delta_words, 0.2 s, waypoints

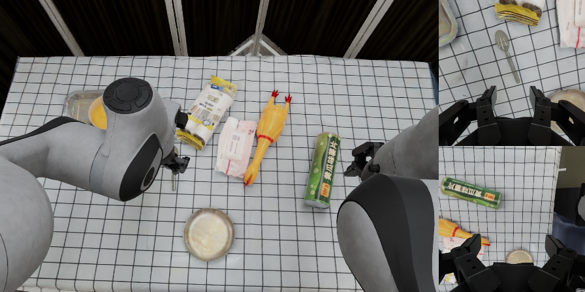R 238 519 107, -1 100 -1, -3 -1 -100, 85. L -122 705 225, 1 100 0, 95 -1 -30, 46. Camera 835, 1 93 37, 100 -1 0

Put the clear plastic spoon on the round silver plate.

L right 6 down 29 away 7 ccw 8 close 8
